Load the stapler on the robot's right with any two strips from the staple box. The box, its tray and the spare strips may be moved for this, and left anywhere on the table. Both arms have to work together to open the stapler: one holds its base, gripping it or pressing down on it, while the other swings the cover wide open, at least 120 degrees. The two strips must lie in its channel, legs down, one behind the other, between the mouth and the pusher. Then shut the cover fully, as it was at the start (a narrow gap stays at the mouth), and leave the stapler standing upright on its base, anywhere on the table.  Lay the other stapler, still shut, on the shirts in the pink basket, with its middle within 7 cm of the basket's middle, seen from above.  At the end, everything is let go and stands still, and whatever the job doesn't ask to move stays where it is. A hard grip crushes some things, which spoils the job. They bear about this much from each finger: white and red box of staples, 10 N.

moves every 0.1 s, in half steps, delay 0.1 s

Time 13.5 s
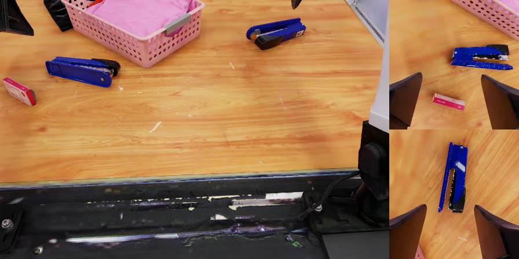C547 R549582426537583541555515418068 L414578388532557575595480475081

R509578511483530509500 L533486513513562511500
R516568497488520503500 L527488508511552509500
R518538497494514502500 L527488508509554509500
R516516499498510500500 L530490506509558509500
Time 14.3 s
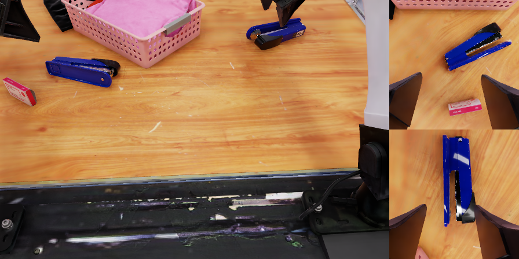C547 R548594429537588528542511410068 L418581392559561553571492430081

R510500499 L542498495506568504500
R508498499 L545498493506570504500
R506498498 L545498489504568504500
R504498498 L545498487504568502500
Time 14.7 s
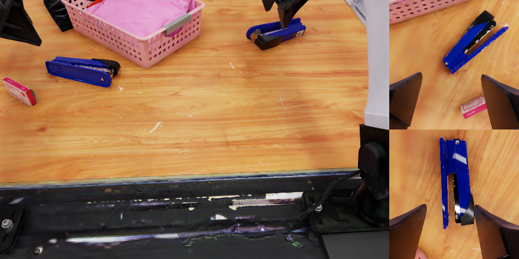C547 R549594429538588528540512409068 L421583394566565537552496415081

R502498498 L545498487502566502500
L543500485502566502500
L543506483500564502500
L544512481498564504500
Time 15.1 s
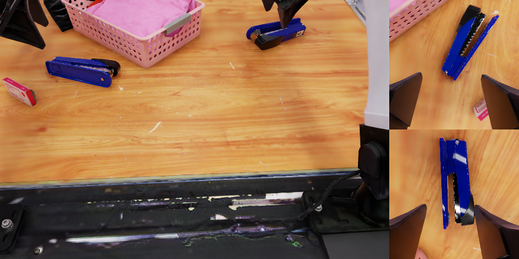C547 R549594429538588528540512409068 L425585396571568518525499403081

L538522479498550502500
L532526478496536502500
L524524478496522500500
L519518483496514498500
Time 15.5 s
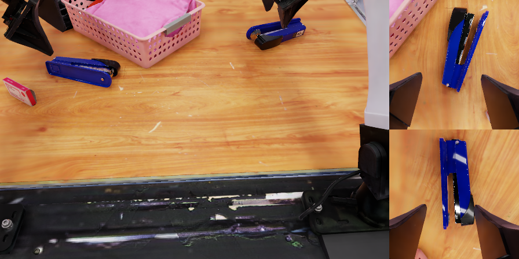C547 R549594429538588528540512409068 L430589396571570502503501400081

L519518485496510498500
L519522485494510498500
L519524485494508498500
L517526487494508498500
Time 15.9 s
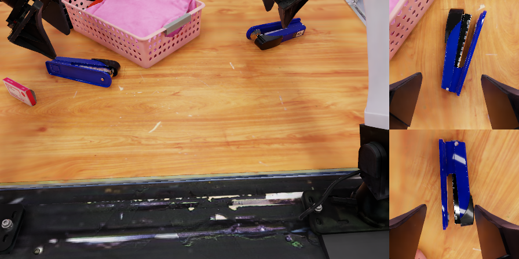C547 R549594429538588528540511409068 L431590395571571500499501400081

L517524487496508498500
L515518489496506498500
L513514489496506498500
L511510489496506498500
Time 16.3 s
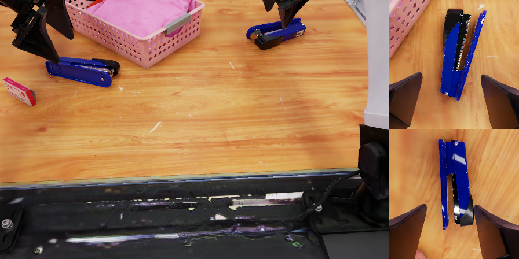C547 R549594429538588528540511409068 L432593395571571499497501400081

L509508489494504498500
L509508489494504498500
L509508489494504496500
L509506489494504496500
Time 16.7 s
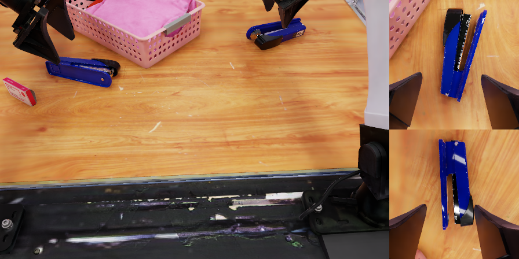C547 R549594429538588528540511409068 L432593395570571498497501400081

L507502489496502496500
L507496490
L507494490
L504492494
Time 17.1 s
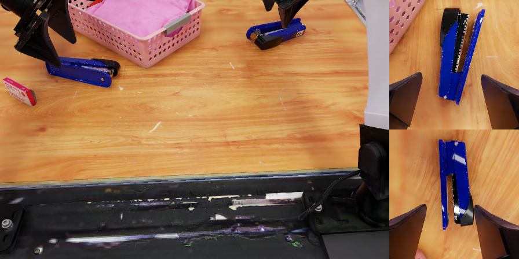C547 R549594429538588528540511409068 L433595394570571496495500400081

L504492496
L504492498
L504494500
L502494500
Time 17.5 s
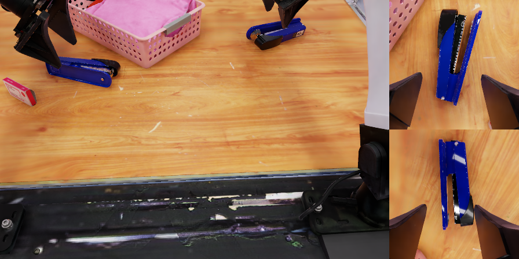C547 R549594429538588528540511409068 L433595393571570495495498400081

L502494502
L500494502
L500494504
L500494504
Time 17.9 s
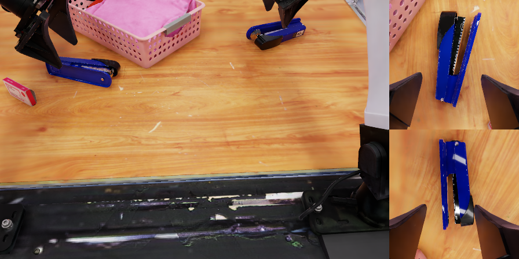C547 R549594429538588528540511409068 L433595393572570495495498400081

L498496504
L498496504
L498496504
L500496504
L498496504
R506520498 L508512501
R512534497 L514524497
R512538495 L516528497502498502500
R514544497 L518532499
R514536503 L515528507
R512536505 L511526509
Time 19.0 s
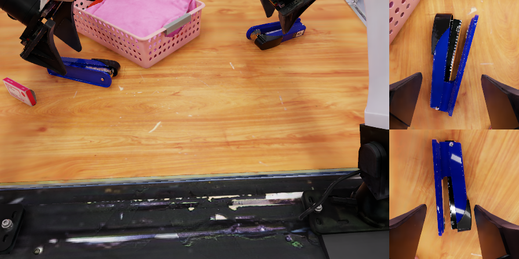C547 R550598428539588527539511409068 L436598391572570494495498400081

R510532503 L507520509
R510530503 L507522509
R510534503 L508522507
R510540499 L510526505
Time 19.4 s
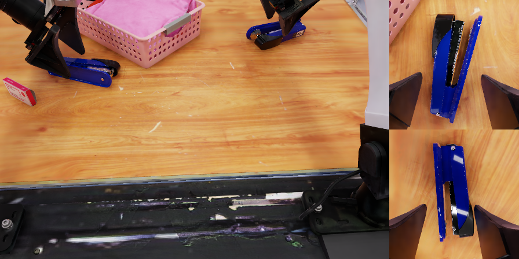C547 R551600429538588529539513409068 L437600392571570496495499400081

R510544497 L510528503
R510544497494498498500 L510526503
R508538495494498498500 L506524504
R508532495 L504520504
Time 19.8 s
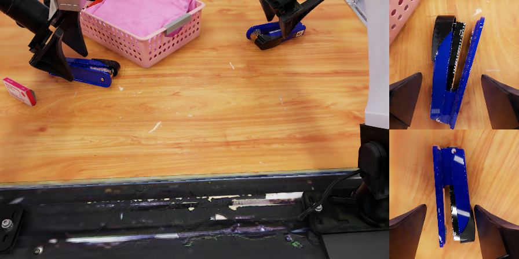C547 R551602430539588529539513409068 L438602392571570497495500400081

R508526495 L502518502
R508522495 L502518500
R508522495 L502518500
R508522495 L502518498
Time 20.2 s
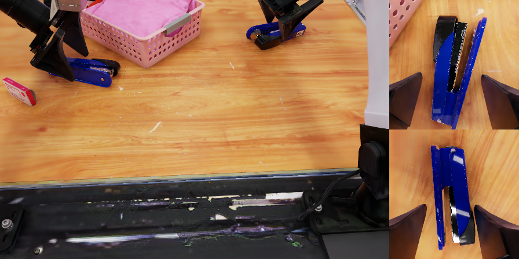C547 R551603430539588528539512409068 L438602393571570497496501400081

R506522494 L502516498
R506518494 L500514498
R502510498 L498512498
L498508498
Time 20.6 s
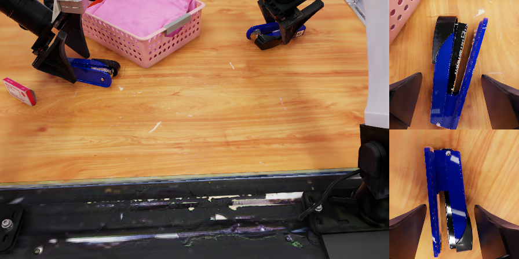C547 R552606429539588527540510409068 L438603392571570497496500400081

R500496502
R500496500
hold
hold
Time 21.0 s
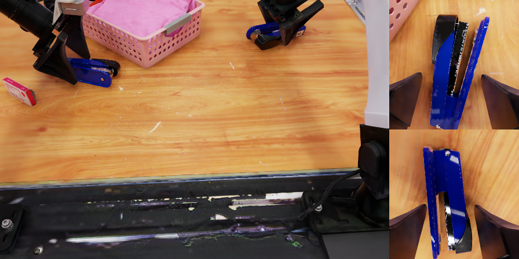C547 R552606429539588527540510409068 L438604393571570497496499400081

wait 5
R500496500500500500492 L498500500500500500492
R500498500500500500492 L498500500500500500492
R500496500500500500484 L498500500500500500484
R500498500500500500484 L498500500500500500484
R500496500500500500484 L498500500500500500484
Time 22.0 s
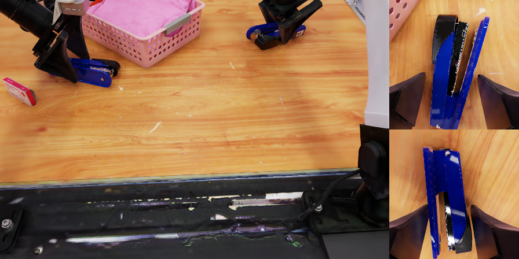C547 R552606429539588527540510409054 L438604393571570497496499400067

R500496500500500500484 L498500500500500500484
R500498500500500500484 L500500500500500500484
R500498498500500500484 L500500500500500500484
R500498498500500500492 L500500500500500500484
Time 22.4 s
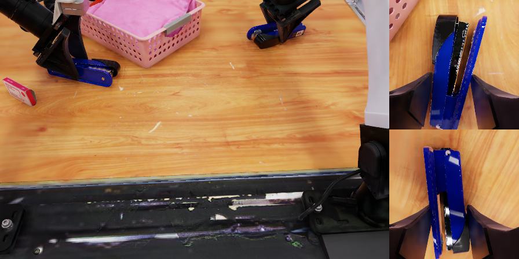C547 R552606429539588527540511409047 L438604392571570497496499400050

R500498498500500500492 L498500500500500502484
R500498498500500500492 L500500500500500502492
L500500500500500502492
L498500500500500502492
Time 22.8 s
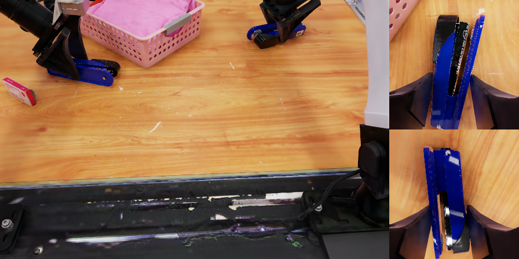C547 R552606429539588527540511409047 L439604392572570496496499400049

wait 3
R498460496498496496490 L500476506508500501490
R497422490497490492490 L499450510516500501490
R495400482493482483490 L496412498514498501490
R493384483494472475490 L495374486510498501490
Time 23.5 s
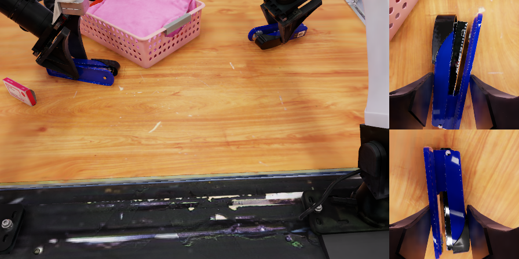C547 R553604426541588522542503409047 L438603392570571497496500400047

R491394487498468474490 L498354478506496496484
R485412485498466472490 L500350472502496494492
R487432485498468474490 L502360474500496494492
R491446485498470472490 L502368472498490494492
